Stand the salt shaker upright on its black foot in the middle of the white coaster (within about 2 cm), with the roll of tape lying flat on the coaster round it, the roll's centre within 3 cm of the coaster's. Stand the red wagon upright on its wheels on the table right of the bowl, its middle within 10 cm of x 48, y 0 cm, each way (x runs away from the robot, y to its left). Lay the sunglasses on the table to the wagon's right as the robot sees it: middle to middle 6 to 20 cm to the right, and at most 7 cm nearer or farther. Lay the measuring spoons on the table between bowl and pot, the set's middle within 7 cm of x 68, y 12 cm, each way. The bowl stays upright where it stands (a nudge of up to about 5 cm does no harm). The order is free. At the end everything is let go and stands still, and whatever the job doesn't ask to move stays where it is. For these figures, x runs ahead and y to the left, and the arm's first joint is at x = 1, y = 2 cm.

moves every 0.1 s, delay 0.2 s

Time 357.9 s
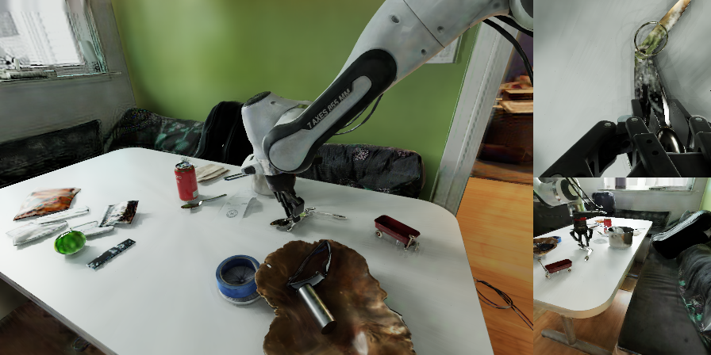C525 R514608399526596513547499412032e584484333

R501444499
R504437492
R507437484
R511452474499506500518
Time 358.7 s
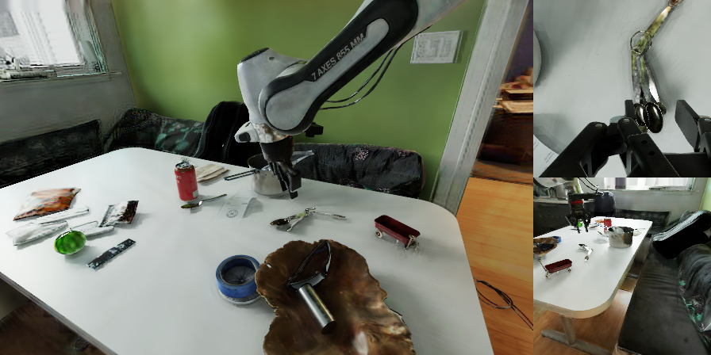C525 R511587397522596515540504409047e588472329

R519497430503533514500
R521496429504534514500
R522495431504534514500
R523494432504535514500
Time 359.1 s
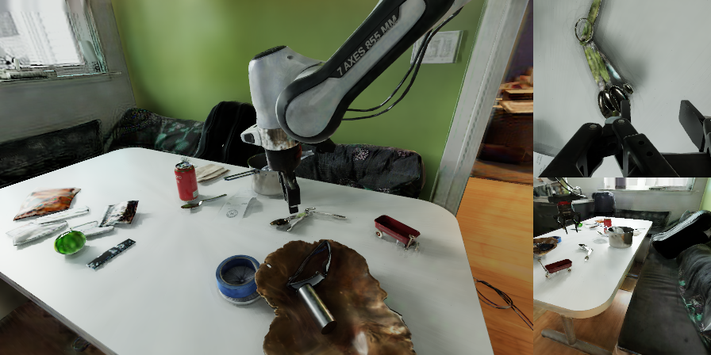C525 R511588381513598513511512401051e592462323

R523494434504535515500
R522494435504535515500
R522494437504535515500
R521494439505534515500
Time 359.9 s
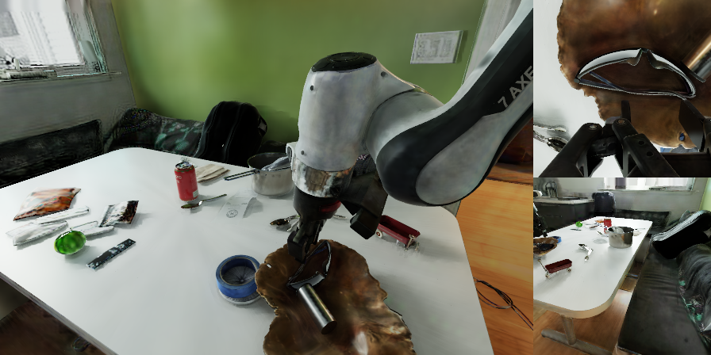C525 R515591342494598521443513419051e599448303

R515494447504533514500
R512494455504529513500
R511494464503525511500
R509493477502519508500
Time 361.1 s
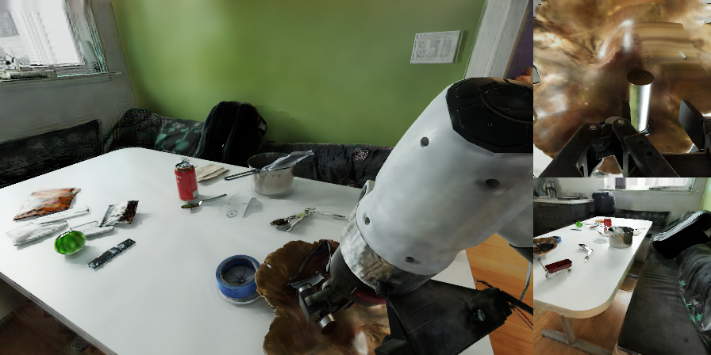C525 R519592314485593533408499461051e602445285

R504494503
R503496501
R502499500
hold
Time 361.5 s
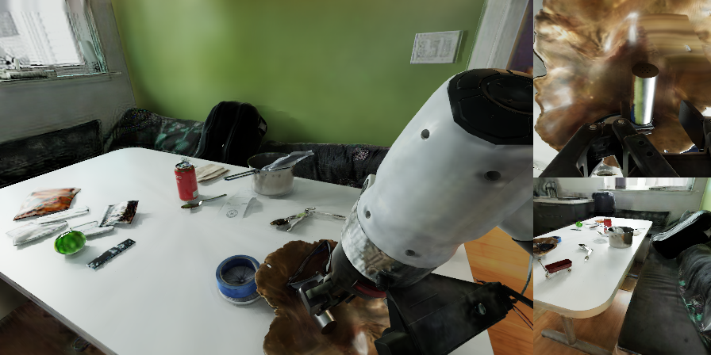C525 R520590315486593535407500462051e603444285

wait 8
R497509503
R496518507500499500500
R494528511
R490536514499498501500
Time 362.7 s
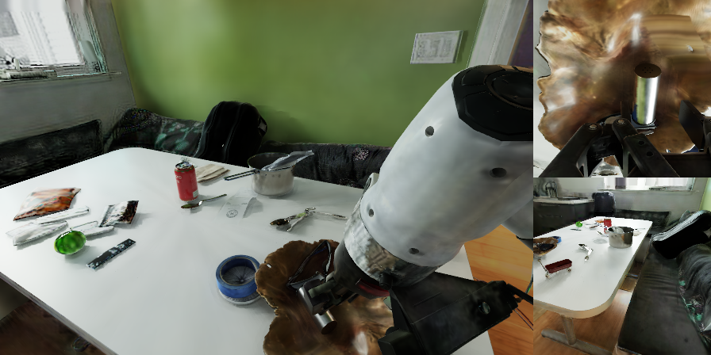C525 R521591315486593535407501462051e603444285

R488536515
R487534514
R487527511
R487522508
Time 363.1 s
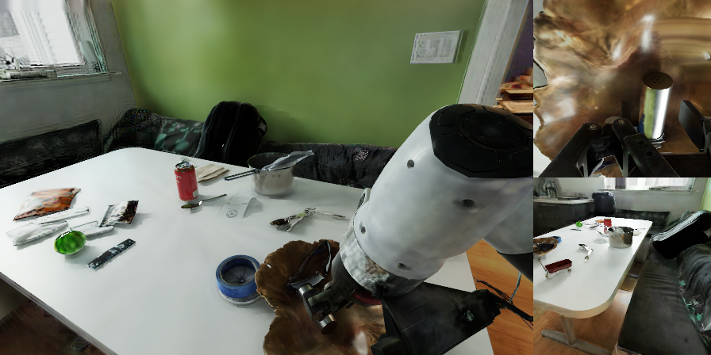C525 R521598318487593534408501462051e597448284

R488516506
R490513505
R491511504
R492510504
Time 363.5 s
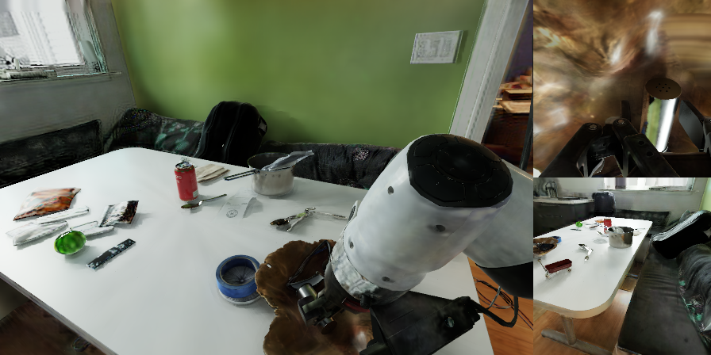C525 R520604320487593535408502461051e592452283

R493508503
R493506502
R493505501
R493504501
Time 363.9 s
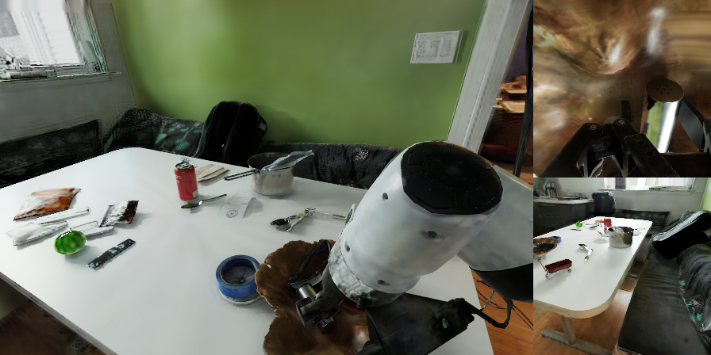C525 R519605321487593535408502460051e590454283

R494504501
R495505501
R497504500
R498503499
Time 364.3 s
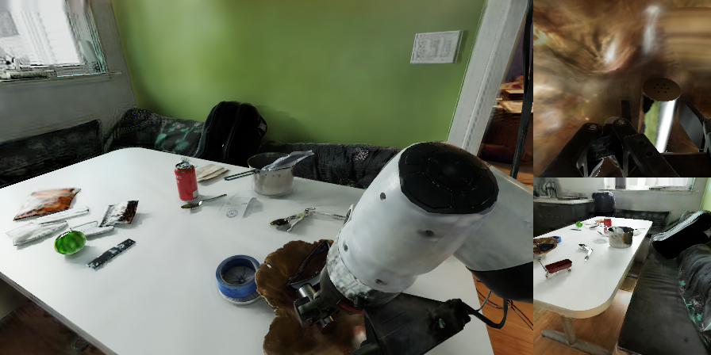C525 R518606321486593534408500461051e590454283

hold
hold
hold
hold
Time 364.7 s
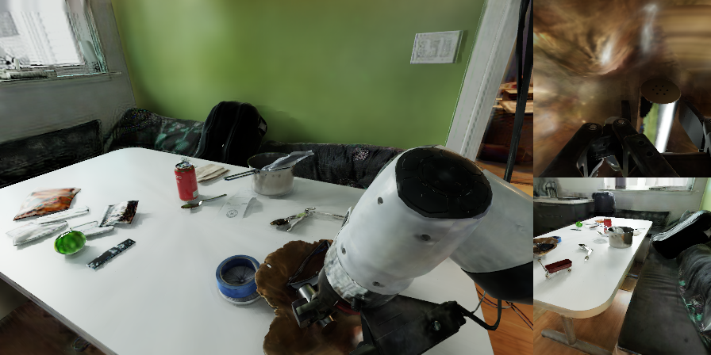C525 R518607321485593534408500461051e589456283

hold
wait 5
R501498500500500500460
R501498500500500500460
R501498500500500500460
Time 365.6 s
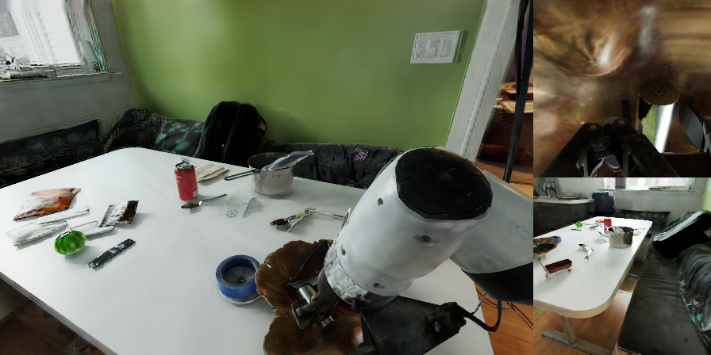C525 R518607321485593534408500461049e589456283

R501498500500500500462
R501498500500500500468
R501498500500500500468
R501498500500500500468
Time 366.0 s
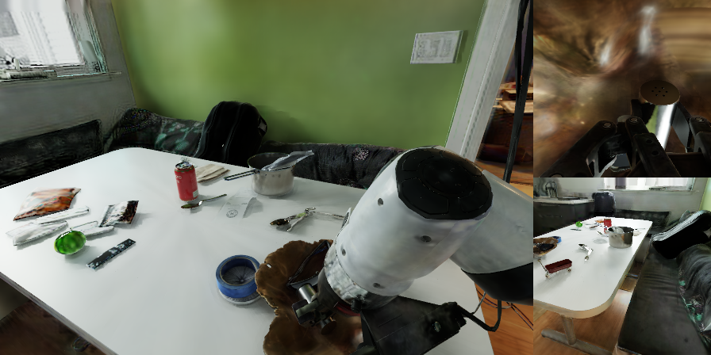C525 R518607321485593534408500461033e589456283

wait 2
R502500501
R502500501
R503490499
R503480498
R503469497495502499490
R504461495490503499490
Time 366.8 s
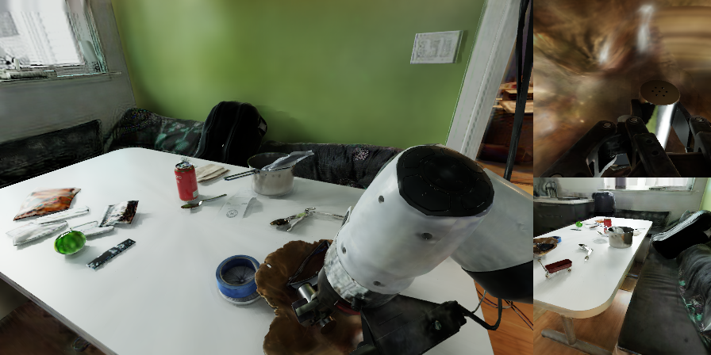C525 R517606321485593534408499461033e590454284

R504453495482506498490
R505447496476507498490
R501447500471508498490
R496449503469508499490
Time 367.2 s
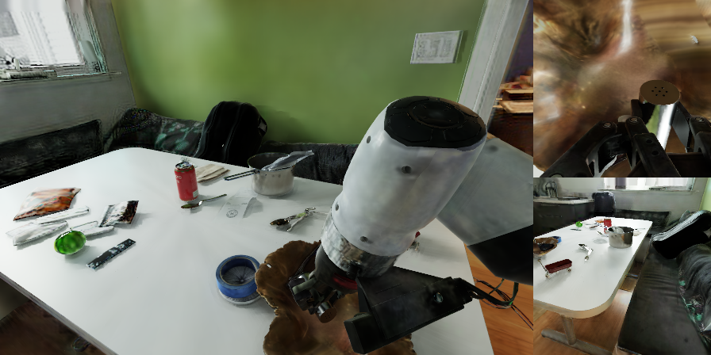C525 R517596320487596525406496467033e598448291

R489462506468508500490
R480473508468508500490
R468486511468509500490
R459494515467509500490
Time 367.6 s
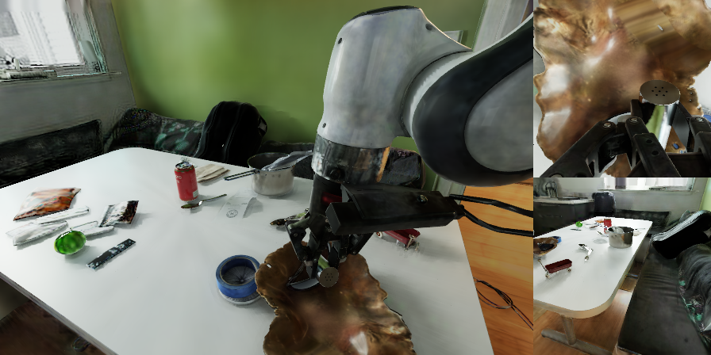C525 R517581323489599496403489480033e609441300

R450501518466510500490
R444507522465510500490
R440510524465510501490
R438511525465510501490
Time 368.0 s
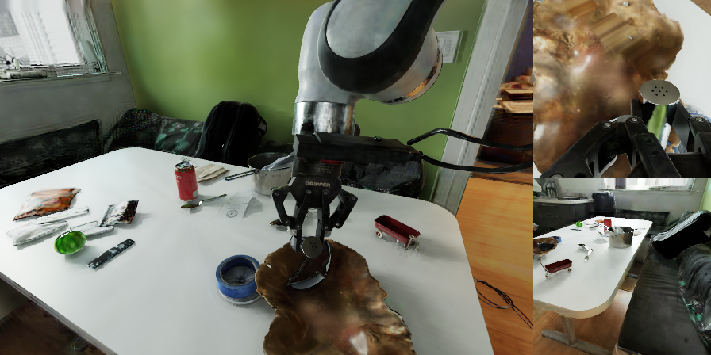C525 R511574328488594468401486494033e607445308

R437511526465511501490
R437510526465511502490
R441511524465512502490
R444513523464513501490
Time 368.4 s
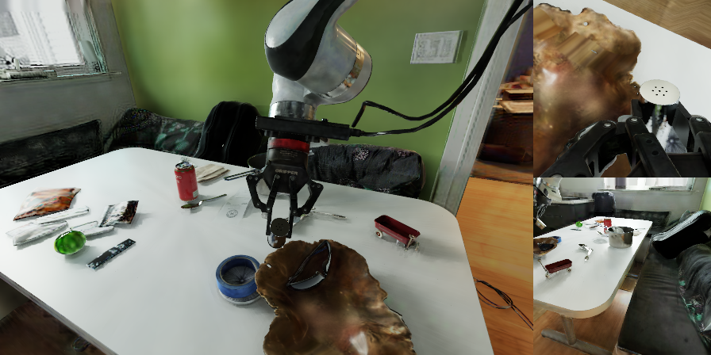C525 R499573335485579441401487509033e598457322

R451521519466513500490
R456528517467512500490
R466536511470511500490
R473540506473510500490
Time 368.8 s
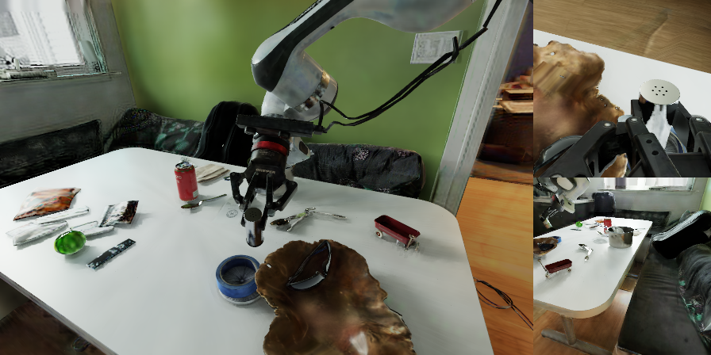C525 R488573342477557422403492523033e591476336

R480543502480508500490
R483543500487505500490
R485537499492504500490
R486531499494503500490
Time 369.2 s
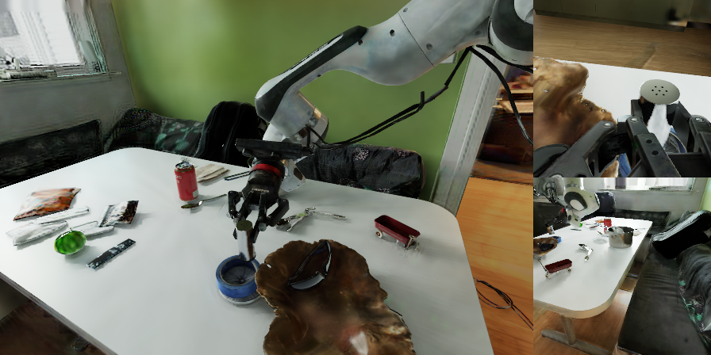C525 R484583344471540413405499531033e589494344

R488525498496503500490
R490523498496502500490
R491521497497502499490
R492520497497502499490
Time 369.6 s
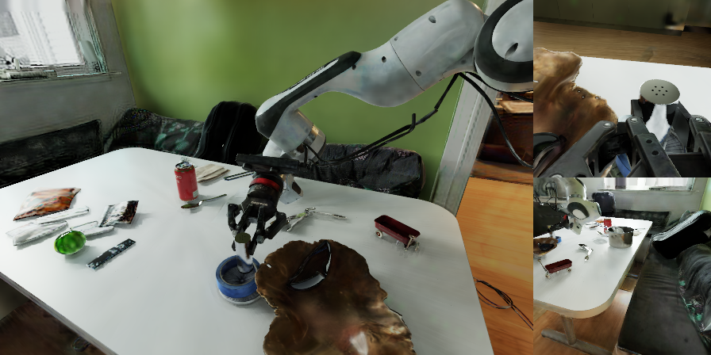C525 R482590345470537412405499532033e588503346

R493517496497502499490
R493515496497502499490
R494513495497502499490
R494513495497502499490
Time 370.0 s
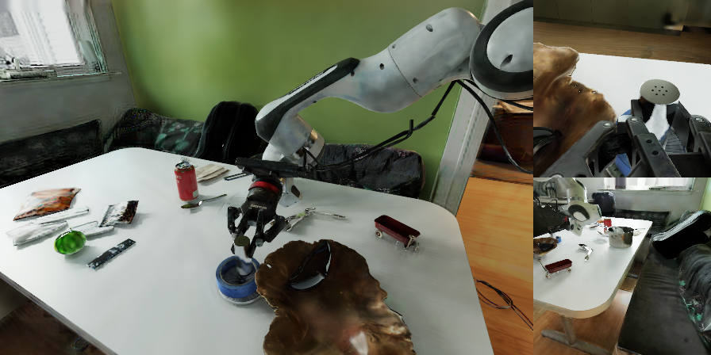C525 R482592345469537412405498532033e587506346

R494513495497501499490
R494513495497501499490
R494512495497501499490
R495508497
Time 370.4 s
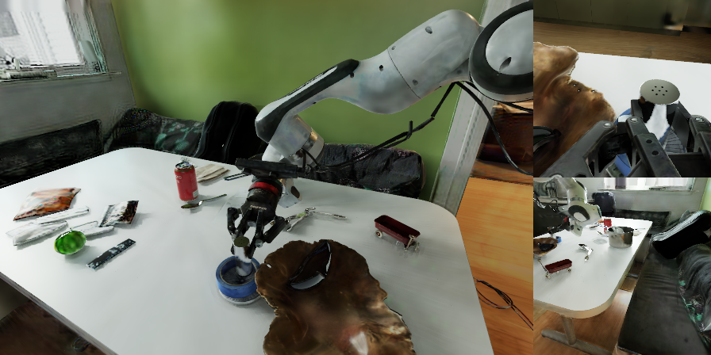C525 R482593345469536412405499532033e587507346

R497504499
hold
R500497502
R501497502
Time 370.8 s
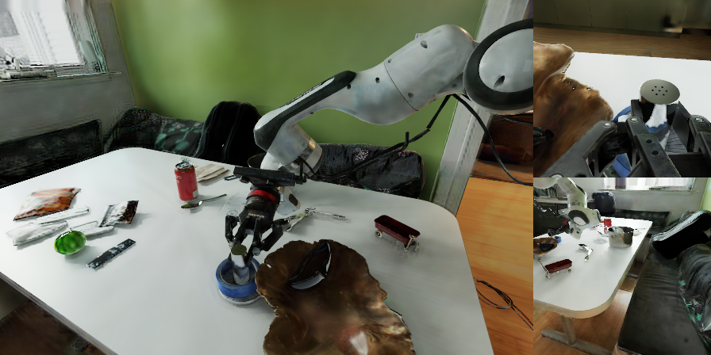C525 R480596343469534411406500533033e586511345

R502498501
R503499500
R503500499
R503500499
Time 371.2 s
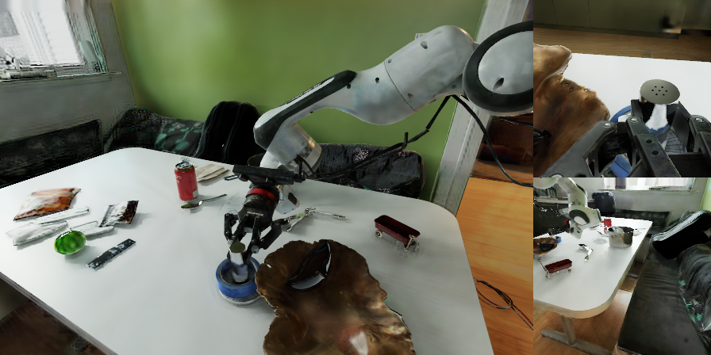C525 R480595344469534411406500534033e586512345

R502500499
R502500499
R502499499
R502499498
R502501498
R502503498
R501503499501500500524
R501503500501500500524
R500502500501500500524
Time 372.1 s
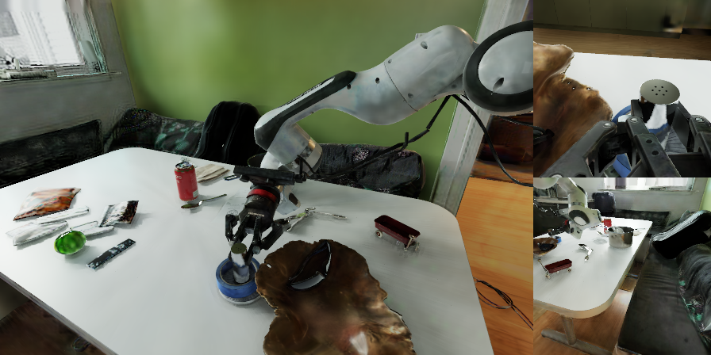C525 R480596344469534411406501533033e586511345

R500502500501501500517
R503498508501501500508
R505494516
R507488523
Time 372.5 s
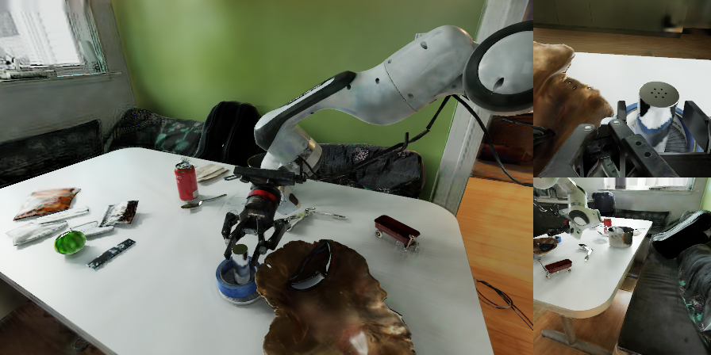C525 R481596344469534411406501533057e586511345

R509484527
R513478530
R515475532
R517480524504502498512
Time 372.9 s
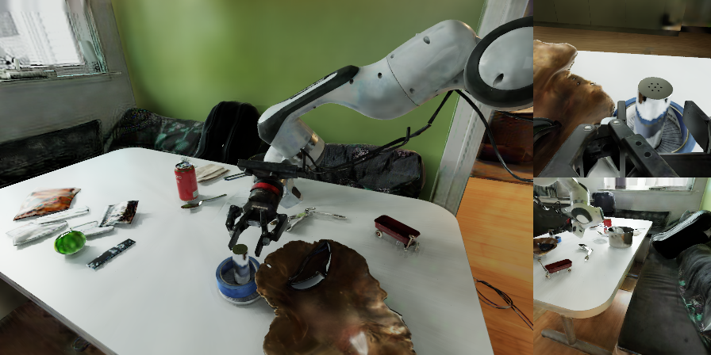C525 R483593349468535412406501534057e588509346

R517487516509504495512
R521493503516507491509
R525497493522509488500
R534498484528511485500
